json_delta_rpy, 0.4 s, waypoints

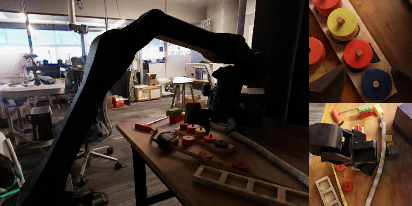R 462 20 48, 26 38 -89, 81 -58 -1, 48. Camera 26 -325 249, 54 82 -21, 83 -55 -2

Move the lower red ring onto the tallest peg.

{"arm": {"position": {"x": 2.1, "y": 22.8, "z": -10.4}, "rotation": {"roll": 0.2, "pitch": 0.3, "yaw": 3.3}, "grip": 0.56}}
